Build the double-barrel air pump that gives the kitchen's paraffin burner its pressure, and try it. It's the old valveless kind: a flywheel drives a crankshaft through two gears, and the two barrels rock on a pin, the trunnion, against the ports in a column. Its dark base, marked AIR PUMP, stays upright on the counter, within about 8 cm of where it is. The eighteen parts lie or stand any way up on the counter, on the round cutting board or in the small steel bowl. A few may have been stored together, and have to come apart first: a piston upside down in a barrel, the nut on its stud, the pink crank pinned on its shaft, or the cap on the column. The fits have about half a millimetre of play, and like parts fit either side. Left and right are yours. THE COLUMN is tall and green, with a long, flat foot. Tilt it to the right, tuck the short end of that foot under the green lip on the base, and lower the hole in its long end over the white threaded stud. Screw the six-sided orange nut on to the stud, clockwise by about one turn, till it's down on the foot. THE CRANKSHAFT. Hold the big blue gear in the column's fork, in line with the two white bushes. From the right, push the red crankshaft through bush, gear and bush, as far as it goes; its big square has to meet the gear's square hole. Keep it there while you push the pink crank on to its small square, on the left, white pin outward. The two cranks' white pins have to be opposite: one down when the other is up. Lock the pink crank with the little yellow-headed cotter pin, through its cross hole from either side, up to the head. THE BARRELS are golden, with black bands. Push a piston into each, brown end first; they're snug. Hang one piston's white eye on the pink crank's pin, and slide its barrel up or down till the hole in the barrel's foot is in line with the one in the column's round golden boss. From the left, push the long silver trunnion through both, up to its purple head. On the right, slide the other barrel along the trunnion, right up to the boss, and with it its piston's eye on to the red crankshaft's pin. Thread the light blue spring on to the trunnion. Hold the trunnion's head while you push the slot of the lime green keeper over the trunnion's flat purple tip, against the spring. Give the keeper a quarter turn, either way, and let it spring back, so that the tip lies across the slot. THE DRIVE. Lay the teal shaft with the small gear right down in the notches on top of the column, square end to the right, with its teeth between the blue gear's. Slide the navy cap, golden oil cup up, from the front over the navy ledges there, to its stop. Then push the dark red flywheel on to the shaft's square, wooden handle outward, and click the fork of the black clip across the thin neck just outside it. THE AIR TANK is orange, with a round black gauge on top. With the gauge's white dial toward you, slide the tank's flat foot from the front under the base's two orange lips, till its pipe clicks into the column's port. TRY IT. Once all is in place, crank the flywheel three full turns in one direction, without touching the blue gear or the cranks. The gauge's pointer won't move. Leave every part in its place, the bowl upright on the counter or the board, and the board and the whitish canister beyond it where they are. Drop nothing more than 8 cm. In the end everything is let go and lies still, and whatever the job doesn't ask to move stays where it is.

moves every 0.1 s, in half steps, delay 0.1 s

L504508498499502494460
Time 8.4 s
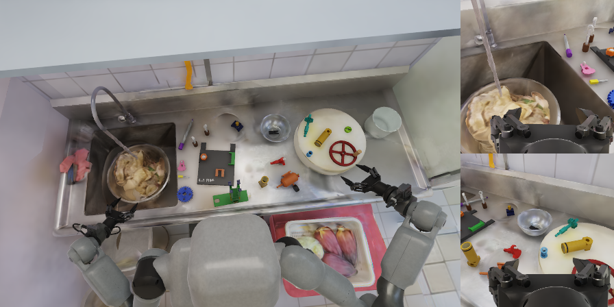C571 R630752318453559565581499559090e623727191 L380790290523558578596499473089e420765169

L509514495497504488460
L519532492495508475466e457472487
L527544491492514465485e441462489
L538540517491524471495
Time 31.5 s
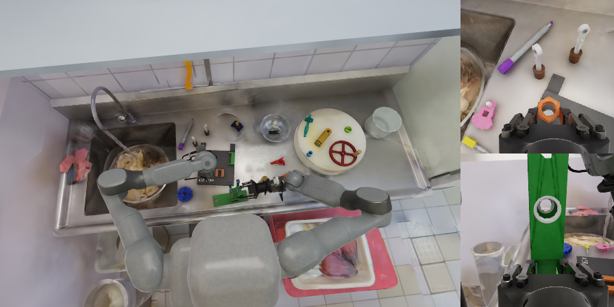C571 R503794298405525482481500598034e629711271 L463804354480587546593501538034e394718290

R500500498500500500467
R500500500500500500467
R500488500
R500478500
R498456502
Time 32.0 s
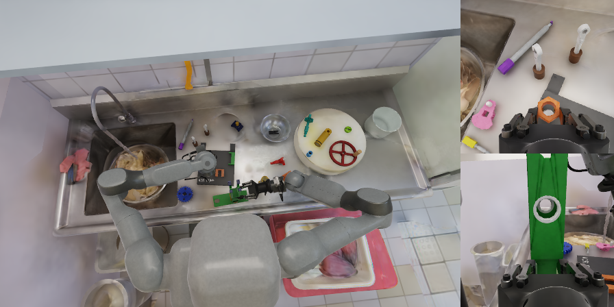C571 R504793297405526482481500598034e630710269 L463804354480587546593501538034e394718290

R498440504
R497442506
R497454506
R497474506
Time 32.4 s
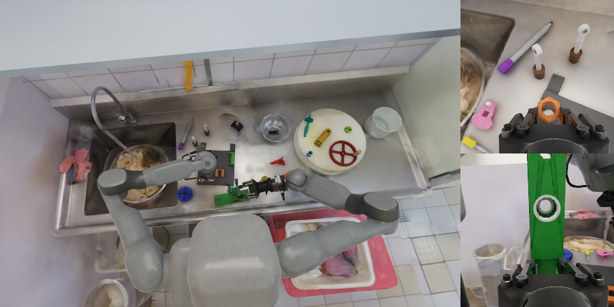C571 R504784297405526482481500598034e632708265 L463804354480587546593501538034e394718290

R497484506
R498492504
R498492504
R498492504
R498492504
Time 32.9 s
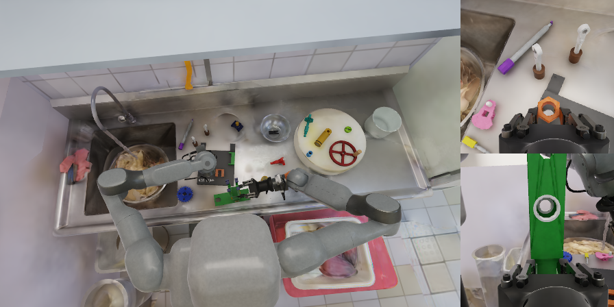C571 R504783297405526482482500598034e633707264 L463804354480587546593501538034e394718290

R498494502
hold
hold
hold
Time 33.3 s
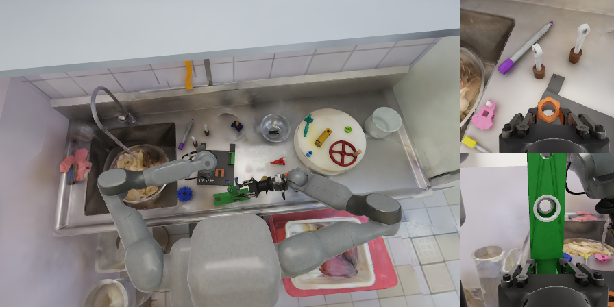C571 R504783297405526482482500598034e633707264 L463804354480587546593501538034e393718289

hold
L497494492500504496490
L492486483503506492490
L480474465508514481490
L478466451512524469490e390468394
R497500512 L466476448520526452490e368476337
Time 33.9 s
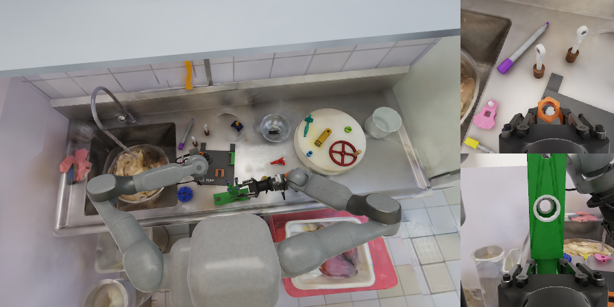C571 R504782297405526482482500598034e632707265 L460800349497586552595486528034e381716275

R491500523500500502490 L467486452525528441490
R481502556503502506490 L461492441525528441490
R472500579505502509490 L468482444525526445490
R480504554 L478490461514516465490
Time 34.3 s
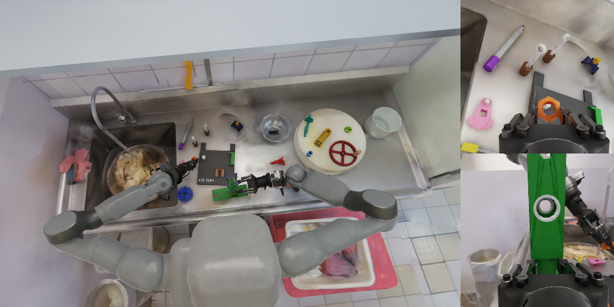C571 R501781305404522484483498598034e630708269 L456795342539568563585448504034e363712245

R474492563505500509490 L468490466518518470490
R465478591506502515490 L476470461527530459490
R473484573505502511490e473530537 L458496467515518476490
R470484567505504513490e472536531 L461500469520524480490
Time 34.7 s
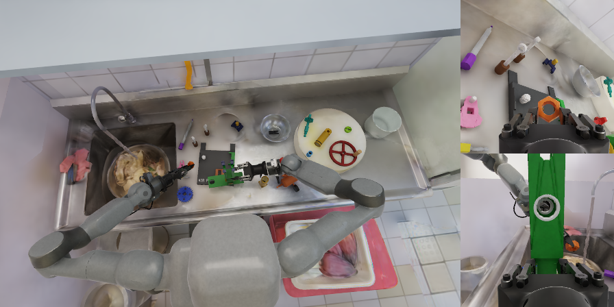C571 R495777321402515486484493598034e623713281 L450790334565544562567428480034e359709229

R466478587502508518490 L471482456534542472490
R456486616500514520490 L444496449530536483490
R452502617496516518490 L441488451527530493490e500508484
R461532592489516511490e448568534 L460484461516520498490e498502480
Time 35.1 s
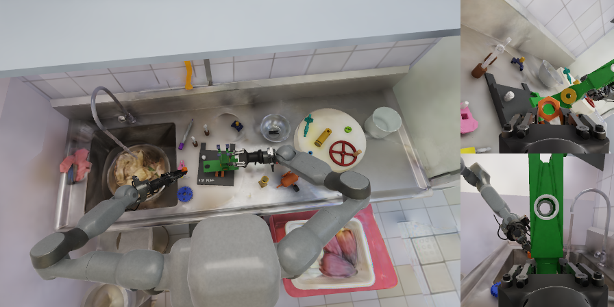C571 R488774341400502495495492600033e616721288 L445785323586519547544428447034e359710227

R467548573487514507490e455570519 L468490480510508501490
R478544546487510505490 L489492489504504500490
R485536528492508501490 L494498497
R493516511
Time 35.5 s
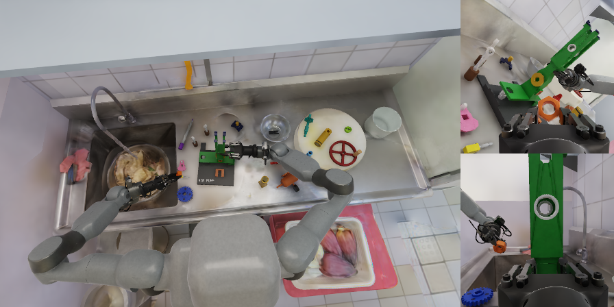C571 R483781352400498502502499600033e609729292 L441783320588518544543430443034e359710225

R497508506e499514494
R500502502e501512494
R502504502
R502504500
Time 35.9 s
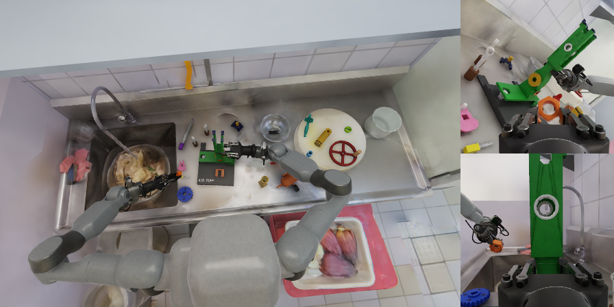C571 R483781352400498503503500600033e609731291 L441783320588518544543430443034e359710225

R502504500
R502504502
hold
hold
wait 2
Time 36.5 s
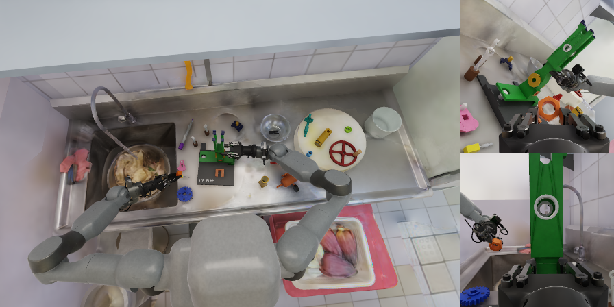C571 R483782352400498503503500600033e608732291 L441783320588518544543430443034e359710225

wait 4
R500498500500500504490
R500496500499500510490
R498496500500500516490
R498498500500500518490e484550486
R498500500500500516490e482556482
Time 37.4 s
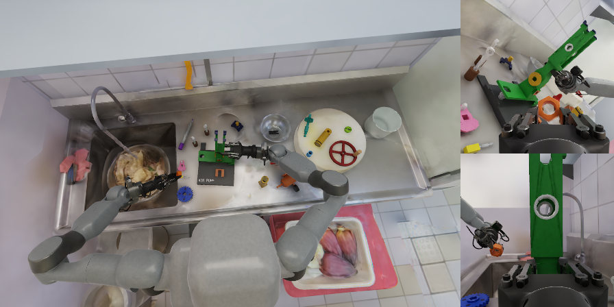C571 R483780352401489502502500600033e606736291 L441783320588518544543430443034e359710225

R500498500500502518490
R498496500500502516490
R496498500498500514490
R498498502499500508490e488532486
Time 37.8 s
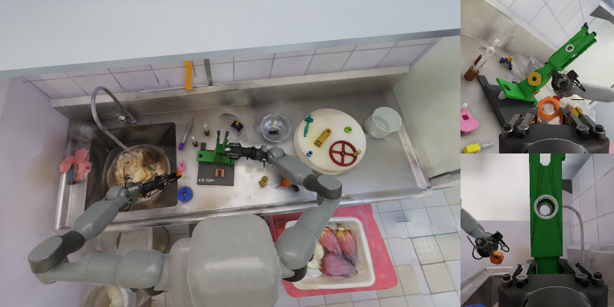C571 R483780352402480503503500600033e603743289 L441783320588518544543430443034e359710225

Re494524485
hold
hold
hold
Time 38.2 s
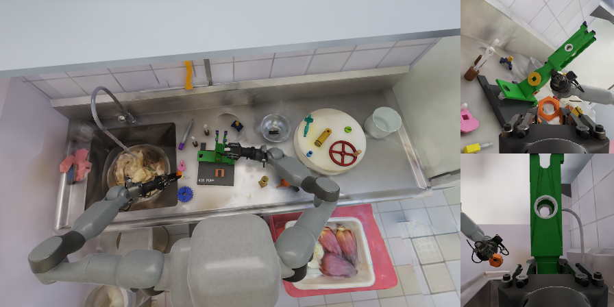C571 R483780352403478503503500600033e602747287 L441783320588518544543430443034e359710225

hold
hold
hold
R502504500502502504490
R504508500501502508490
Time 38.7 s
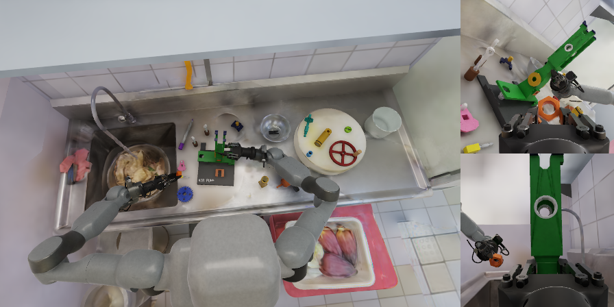C571 R483779352403476503503499600033e601748287 L441783320588518544543430443034e359710225

R506516499499502508490
R506516501499502510490e479546475
R506514501499502506490e483544472
R508514501
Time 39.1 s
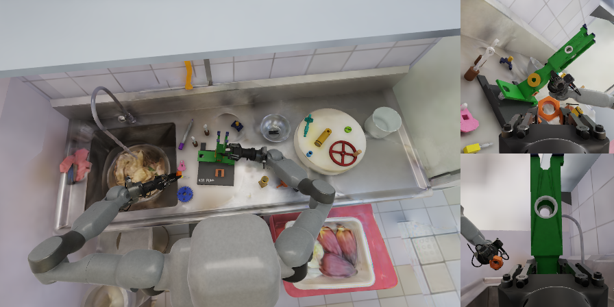C571 R484780352404471503504499600032e599752285 L441783320588518544543430443034e359710225

R514516500
R520516498
R518518500496502496490e507516477
R516518498496502496490e507518473
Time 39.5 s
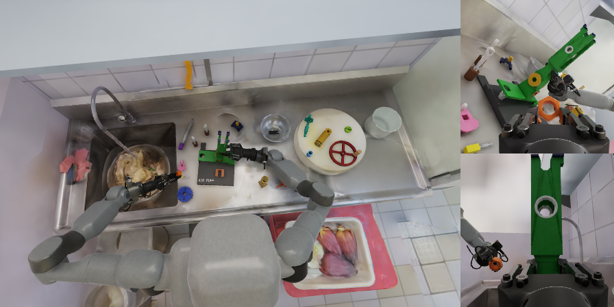C571 R486781352404471503504499600029e598755283 L441783320588518544543430443034e359710225

R516514498496502498472
R516516498496500496472
R516516498497500494472
R516518498499500494490e506510481
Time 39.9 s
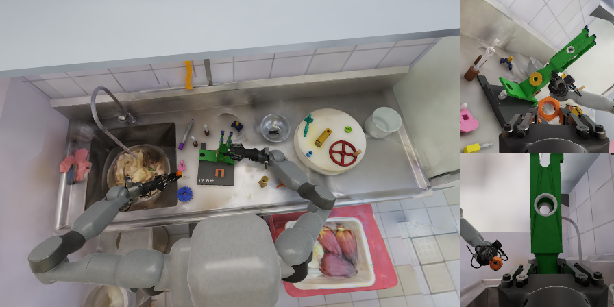C571 R488780352404471504505499600029e599757280 L441783320588518544543430443034e359710225

R514518498e502512482
R510516499
R506518499
R506518499
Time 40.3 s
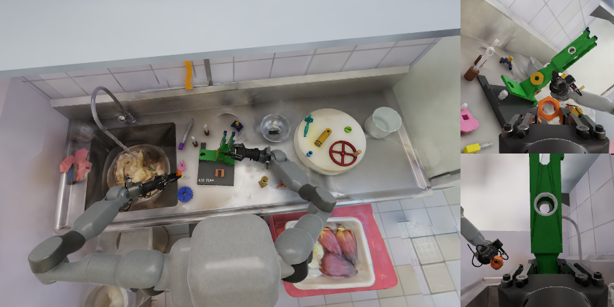C571 R489780352404471504504499600029e599758278 L441783320588518544543430443034e359710225

R506518499
R506518499
R504518498
R504516498
R504516498
R504516498
R504516498
R504516498
R504516498
R500518498
R494518497
R486518496498498498490
R480520498
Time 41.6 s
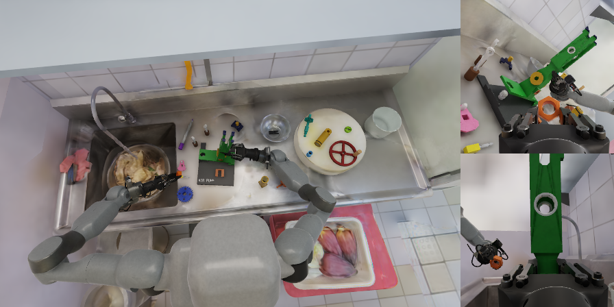C571 R488780352404471504504499600029e599758278 L441783320588518544543430443034e359710225

R484520498498496498490e476520495
R490520497e479522493
R502518498
R508518499
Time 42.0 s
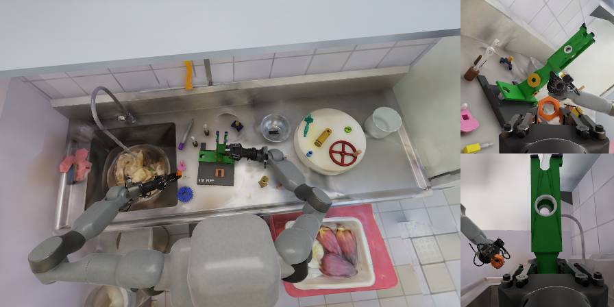C571 R485781352404471502502499600029e595761278 L441783320588518544543430443034e359710225

R512518497
R516518498
R520520498
R520520498e504508484
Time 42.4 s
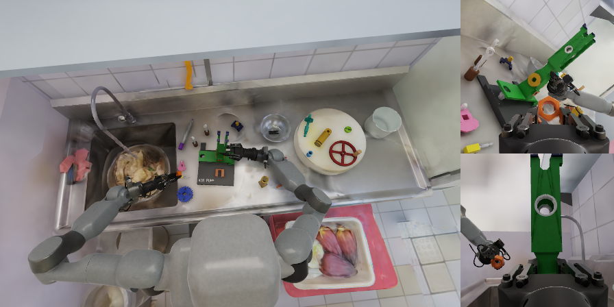C571 R486781352404471502502499600029e595761278 L441783320588518544543430443034e359710225

R520522498e504508484
R514522498
R510524497496500496490
R508524497497500494490
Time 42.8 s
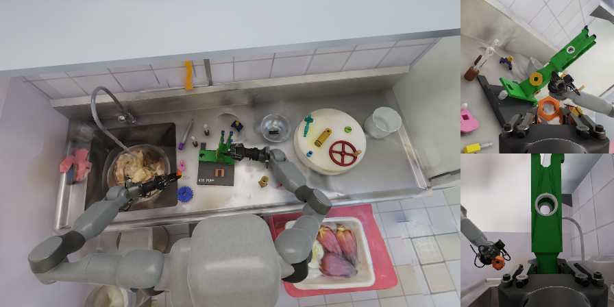C571 R488781352405470502502499600029e595762277 L441783320588518544543430443034e359710225

R508524497497500494490
R508524497497500494490
R508524497
R506524497
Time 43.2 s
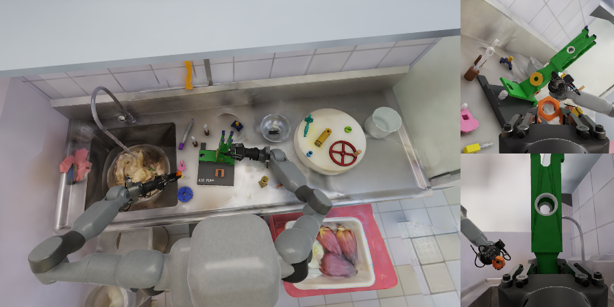C571 R488781352404471502502499600029e595762277 L441783320588518544543430443034e359710225

R506524497
R506524497
R506524497
R506524497
R506524497
R506524497
R502522496498502496490
R498522498498502498490
R492520497498500500490
R486518496498500502490
R488520497
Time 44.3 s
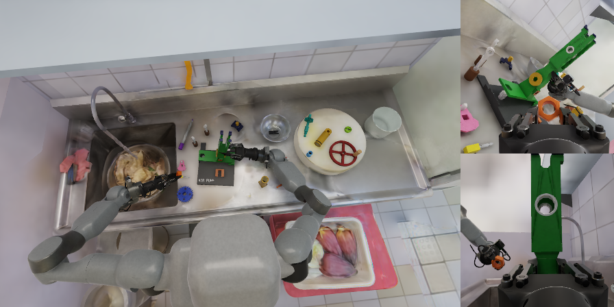C571 R487781352405470502502498600029e594763277 L441783320588518544543430443034e359710225

R492522497
R502520496e489516487
R511520495e496514485
R515518496
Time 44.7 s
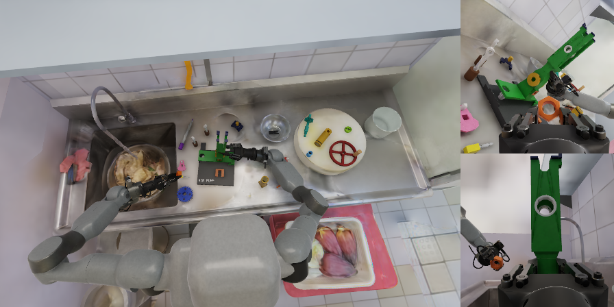C571 R486781353405468502503498600029e592765276 L441783320588518544543430443034e359710225

R517520494
R517522494
R517522494
R517522494
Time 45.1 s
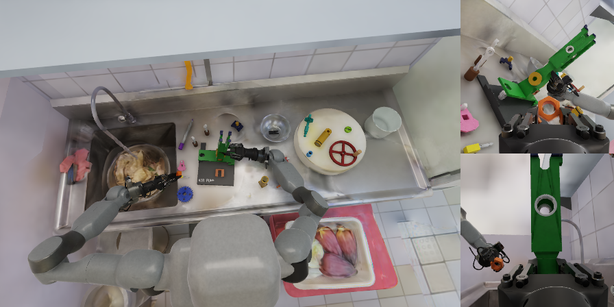C571 R487781353405468502503498600029e592765276 L441783320588518544543430443034e359710225

R515524494
R511524495
R509524495
R509524495
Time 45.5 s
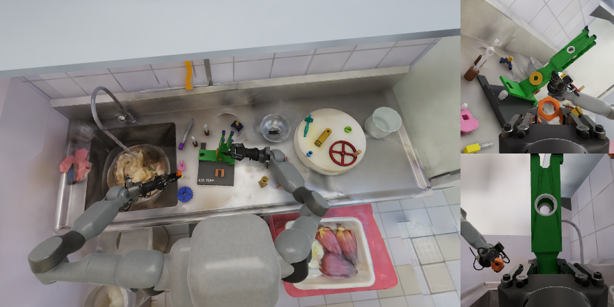C571 R489780353405468502503498600029e592765276 L441783320588518544543430443034e359710225

R509524495
R509524495
R509524495
R509524495
R509524495
R507524495
R507524495
R509524495
R509524495
R501524494
R495522493498500498490
R489520495498500500490
R483520494
R493520495
R501520494
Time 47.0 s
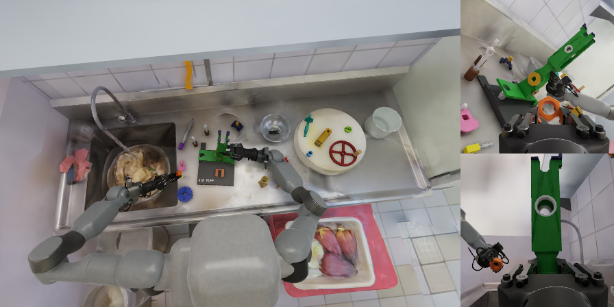C571 R486781353406467502503498600029e591766276 L441783320588518544543430443034e359710225

R509520493
R513518493e499508490
R517518494e501508488
R513520493
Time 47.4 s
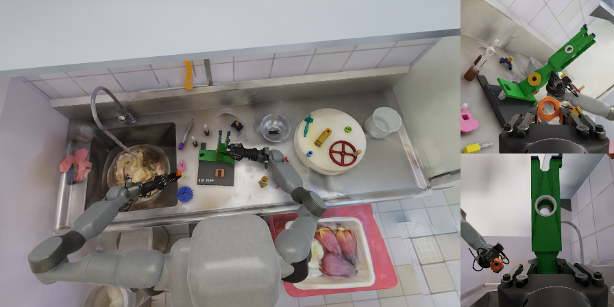C571 R488781353406466502503498600029e591766275 L441783320588518544543430443034e359710225

R513520493
R515520494
R513522493
R509522495
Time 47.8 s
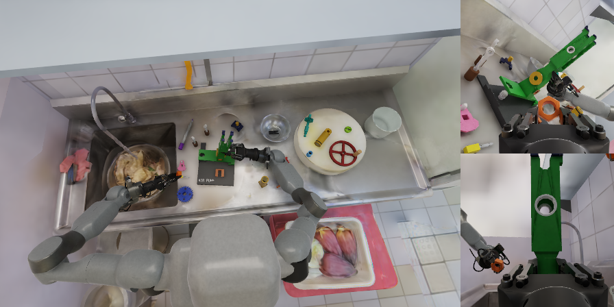C571 R489780353406466502503498600029e591767274 L441783320588518544543430443034e359710225

R507522495
R507522495
R507522495
R507522495
R507522495
R507522495
R507522495
R507522495
R507522495
R507522495
R507522495
R505516495
R502510496496500500490
R498502496
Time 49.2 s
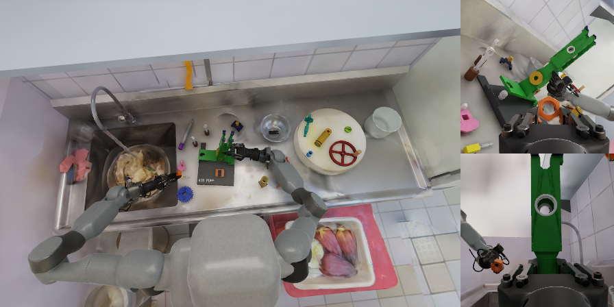C571 R489780353406466503503499600029e591767274 L441783320588518544543430443034e359710225

R493494495498498504490
R485496494
R480496496501500506490
R478496495
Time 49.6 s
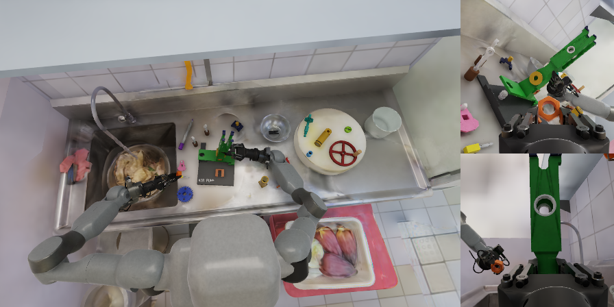C571 R488780353406465503503499600028e591767274 L441783320588518544543430443034e359710225

R479500491
R481508490
R500500500500500500490
R500500500
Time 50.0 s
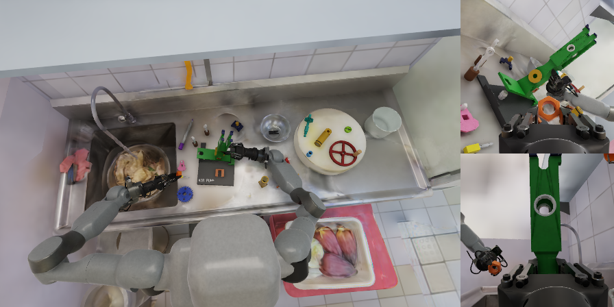C571 R487779354407464503504498600028e590767275 L441783320588518544543430443034e359710225

hold
hold
hold
R498494498498500496490
R498490498499500492490
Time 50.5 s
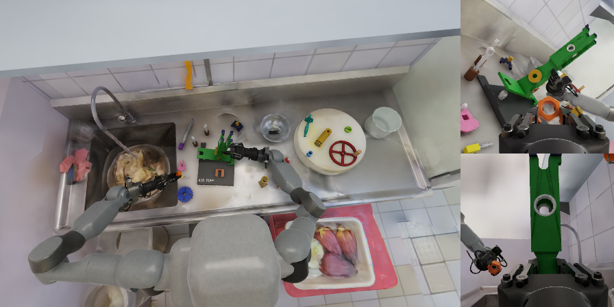C571 R488781354406466504505499600028e591767274 L441783320588518544543430443034e359710225

R491484493501498492490
R483484494501498492490
R477488493501496492490
R477486493501496494490
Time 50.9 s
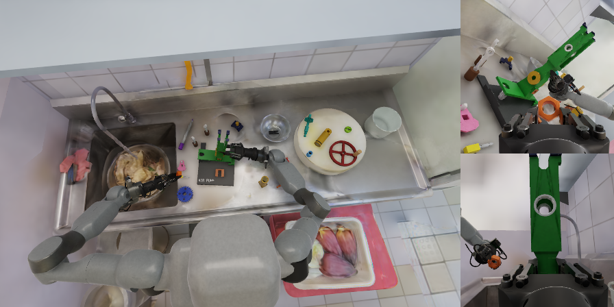C571 R486781353404474504504500600028e594765274 L441783320588518544543430443034e359710225

R482484496
R485486494500498498490
R484488496500498496490
R482486496
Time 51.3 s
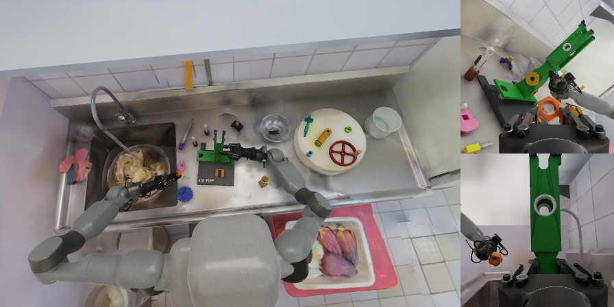C571 R483782353403478504504501600028e596764274 L441783320588518544543430443034e359710225

R484484496502498498490
R484486496500498498490
R483488494500498498490
R486490496
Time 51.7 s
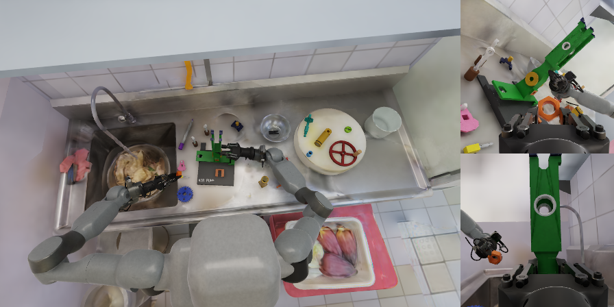C571 R481781353402480504504501600028e596763274 L441783320588518544543430443034e359710225

R491490495
R493490495
R493490495
R493490495
R495490495
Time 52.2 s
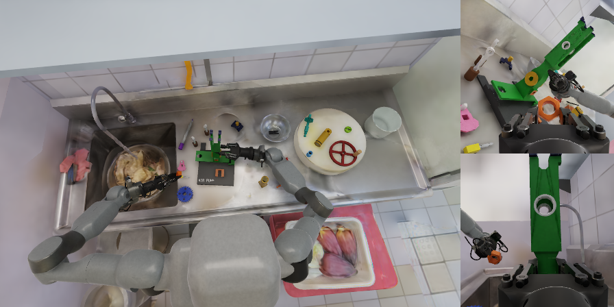C571 R481781352402480503503501600028e596763274 L441783320588518544543430443034e359710225

R496492498
R498492500
R498494502
R498494502
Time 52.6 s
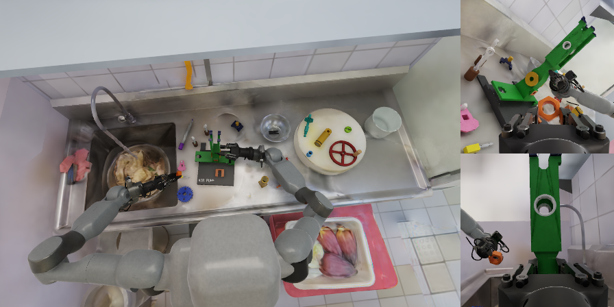C571 R480780352402480503503501600028e596763275 L441783320588518544543430443034e359710225

hold
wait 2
R500504500
R500510500
R504512500
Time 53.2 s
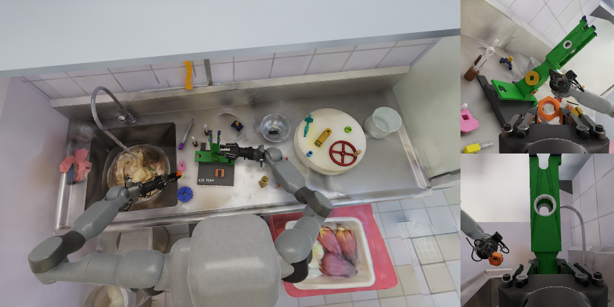C571 R480780352402479502503500600028e596763275 L441783320588518544543430443034e359710225

R508512501
R510510501
R512510501
R512512501
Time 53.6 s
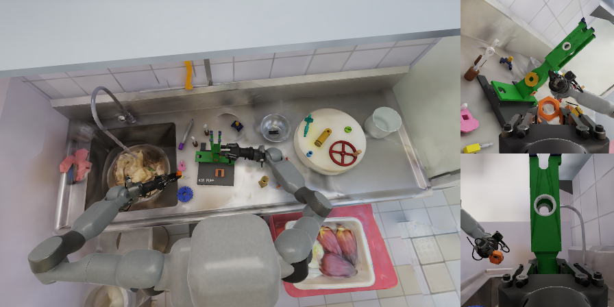C571 R481781352402479502502500600028e596763275 L441783320588518544543430443034e359710225

R512514501
R514516502
R514518500
R512518499
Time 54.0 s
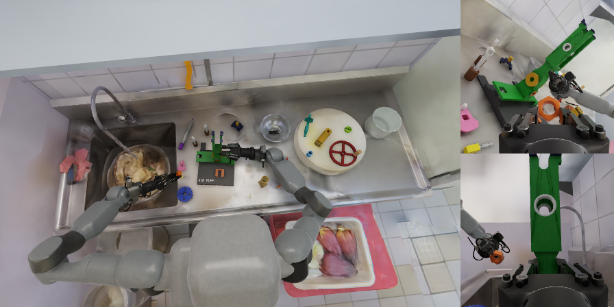C571 R482782352402478502502500600028e596763275 L441783320588518544543430443034e359710225

R512520499
R510518499
R508518501
R506516501
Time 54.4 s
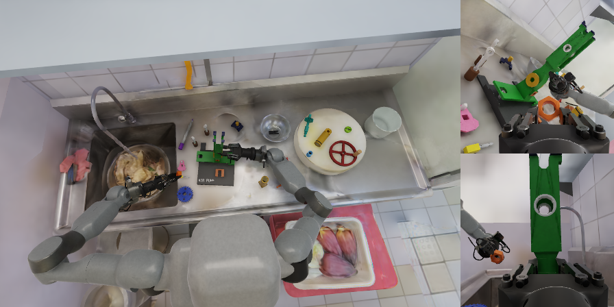C571 R483782352402478502502500600028e596763275 L441783320588518544543430443034e359710225

R506516501
R506516501
R506516501
R506516501
R504514498
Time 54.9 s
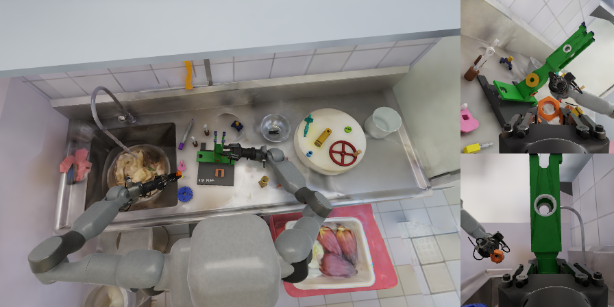C571 R484782352402478502502500600028e596763275 L441783320588518544543430443034e359710225

R502512498
R502512498
R502512498
R502512498
R502512498
R502512498
R502512498
R502512498
R502512498
R502512498
R502512498498500496515
R502512498498500496515
R502510498498500498513
